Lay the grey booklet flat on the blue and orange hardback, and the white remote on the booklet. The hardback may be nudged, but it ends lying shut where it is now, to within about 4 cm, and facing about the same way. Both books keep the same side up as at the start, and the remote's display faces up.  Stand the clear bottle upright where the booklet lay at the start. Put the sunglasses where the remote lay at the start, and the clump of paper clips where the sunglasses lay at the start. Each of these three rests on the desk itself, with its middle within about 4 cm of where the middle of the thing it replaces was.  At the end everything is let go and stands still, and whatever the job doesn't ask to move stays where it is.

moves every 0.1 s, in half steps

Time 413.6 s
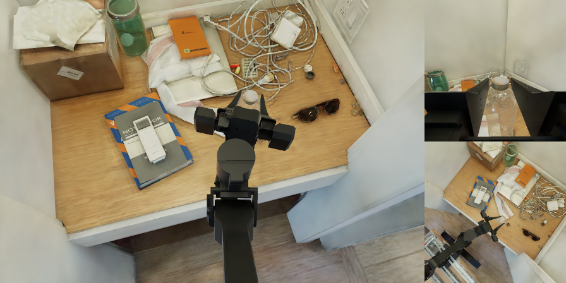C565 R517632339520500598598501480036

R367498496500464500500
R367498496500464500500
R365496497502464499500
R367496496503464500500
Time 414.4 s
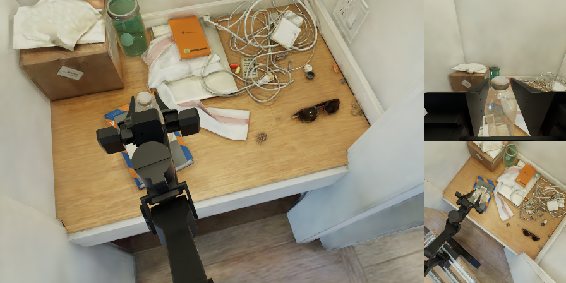C565 R462631337470500596596501530036

R364496496500464500500
R365496495500464500500
R368494495500464500500
R367496496502464499500
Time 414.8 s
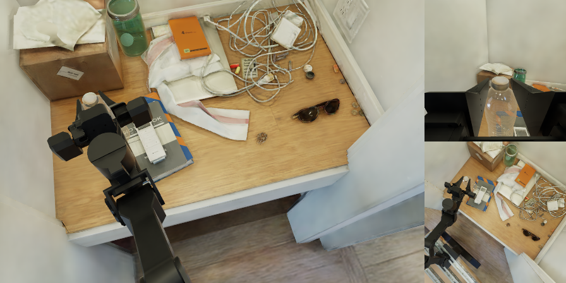C565 R435631336448500585585501552036

R368502495502466499500
R372506497500468500500
R396526501500474500500
R418544504500480500500
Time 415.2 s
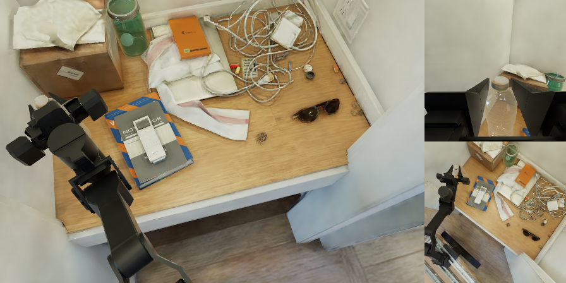C565 R411634335431500572572501569036

R451558509500488500500
R469558509500494500500
R483552508
R489544509
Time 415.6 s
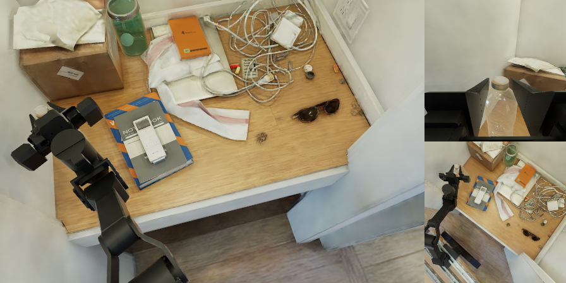C565 R406645336428501570570501572036

R494524505501500502526
R496506501501500502526
R500498500500500500517
hold
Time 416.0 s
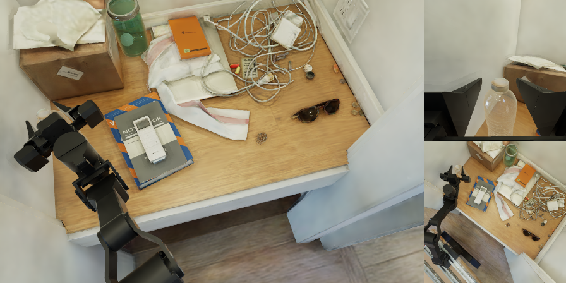C565 R405648337428500570570501572063

hold
hold
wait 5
R519504482
R540504463
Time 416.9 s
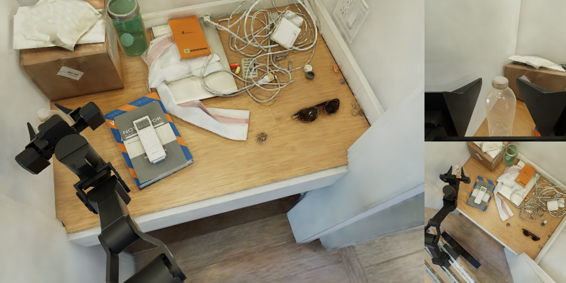C565 R408648334428501570570501572063

R576510455497506500500
R602516455493510498500
R622526487486518498495
R627530519482522497495
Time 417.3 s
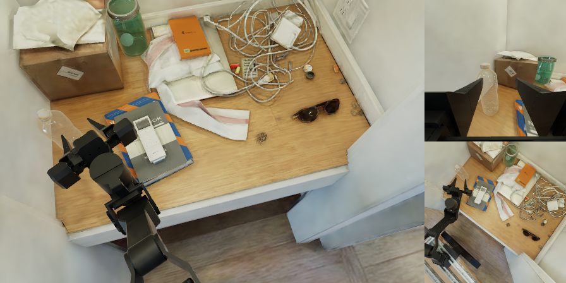C565 R429651329435506576576504565057

R631532539479526496490
R627536544479528496493
R626536546478528495490
R626534546478528495500
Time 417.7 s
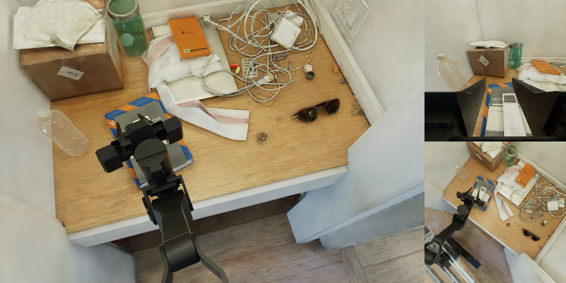C565 R455658338451520585587510548043

R626534546479528496491
R627532547479528496500
R626530546479528496491
R626534546479528496500
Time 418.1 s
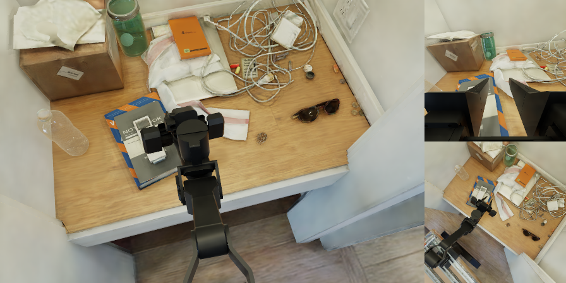C565 R480665348469534589595513528033

R626534546479528496491
R629534546479528496500
R627532544478528495495
R629532546478528495500
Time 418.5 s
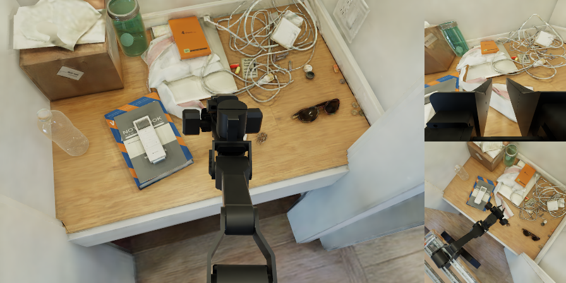C565 R506672357488548587599513507025

R627532544479528496495
R627532544479530496495
R626530546479528496490
R627532544478528495493
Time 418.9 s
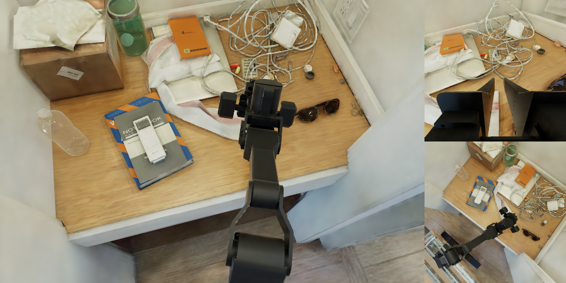C565 R532678366507560580599509485011

R627530544479528496492
R629530543479528496500
R610538538482526497495
R596546534485522497500
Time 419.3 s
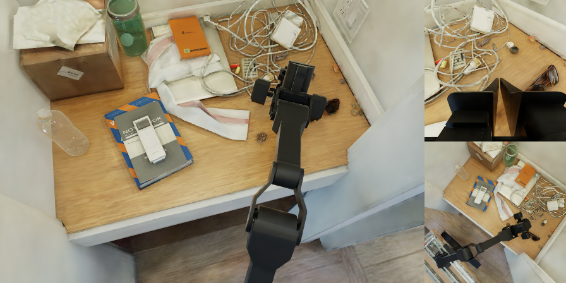C565 R556686374522570568594502467001

R552552520492512499500
R519552508
R504532502
R498510501
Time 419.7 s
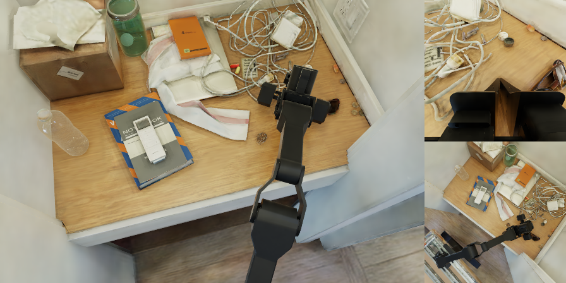C565 R560694375525572565593501463000

R506500488
R508502478
R510500474
R509502473
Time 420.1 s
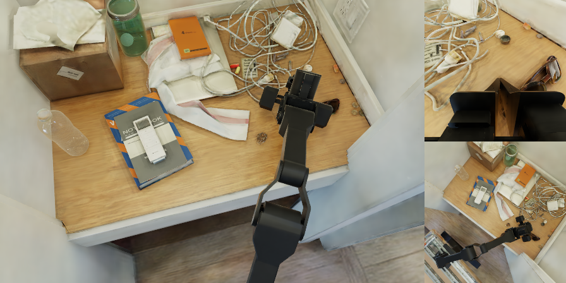C565 R562694371525572565593501463000

R510502471
R510500474
R510502474
R512502473497500500500
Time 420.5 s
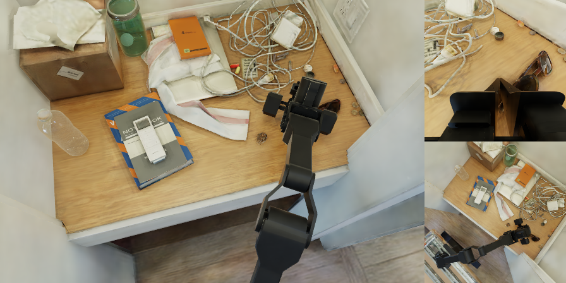C565 R564694366525571565593501463000

R509502473
R510504474
R506504482
R503500495
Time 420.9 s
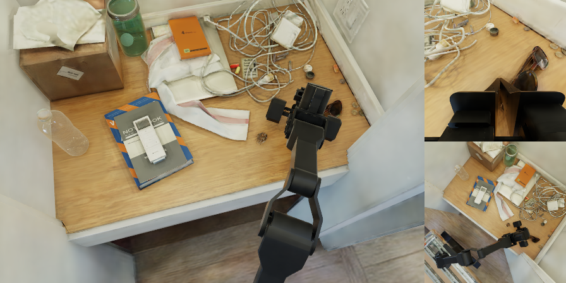C565 R565694362525572565593501463000

R495486509
R491474517
R494462512
R498458504
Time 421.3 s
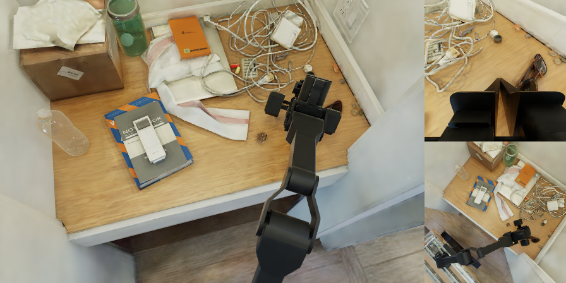C565 R564689365524572565593501464000

R499474498
R502488499
hold
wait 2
R499478496500502500506
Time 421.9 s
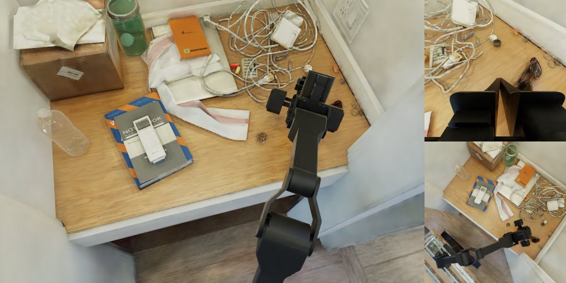C565 R564686364525572565593501464000

R498454488500502500506
R515442470497524502533
R530440458495544504532
R548478457493556508540
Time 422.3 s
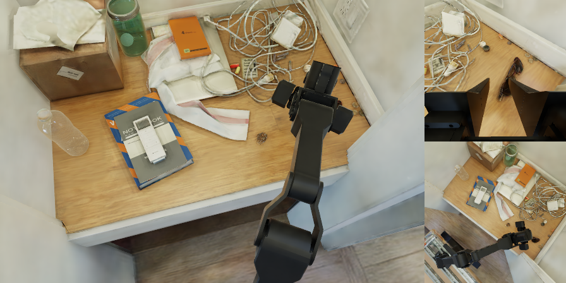C565 R568675359536574557584501446039

R552512466493558508532
R543536486495538504526
R530544502498518501506
R512526508
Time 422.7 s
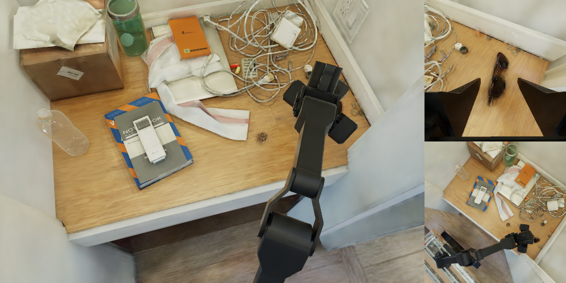C565 R576682356546577545570501428068

R504508505
hold
hold
hold
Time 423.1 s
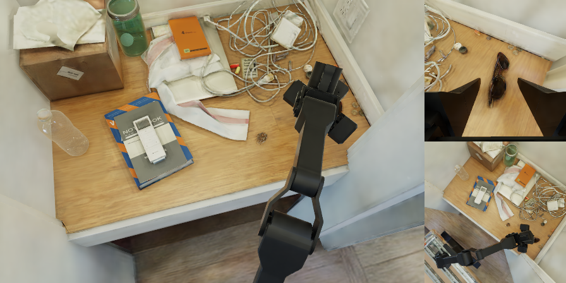C565 R576682356546576546569501428068

hold
R507516505500508497500
R512534508503518495500
R517548512505524496500
R520554515505522496500
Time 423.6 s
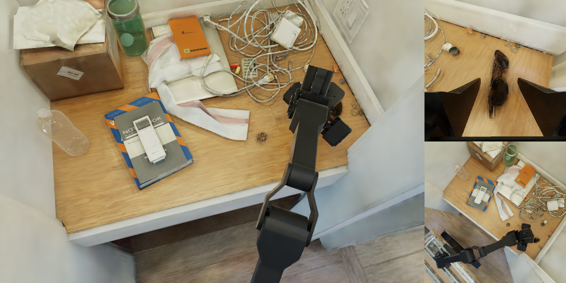C565 R578689358553574541561501420068

R520542512503514498500
R516530510
R508512507502500499495
R504502502502500499495
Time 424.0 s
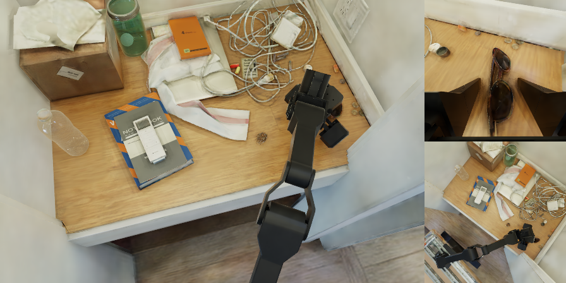C565 R581694360556573540557501418064

R502502499500500500492
R500502500498500501492
R502502499498500501492
R500502497500500500492
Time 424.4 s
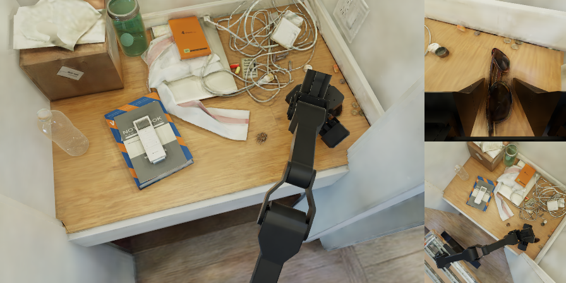C565 R581694360555573540557501418049

R500502500500500500495
R497502500500500500492
R498500501500500500492
R499502498500500500492
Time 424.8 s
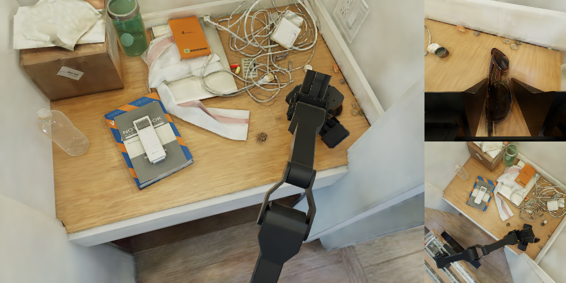C565 R581694359556573540557501418041

R500500500500500500492
R500502500500500500495
R503498500500500500495
R498484497500500500506
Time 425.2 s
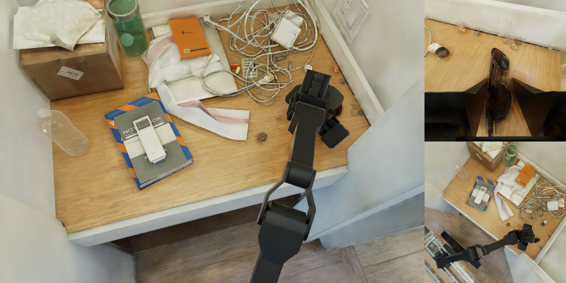C565 R581694359555573540557501418040

R491470495
R487454490
R487440490
R488446492
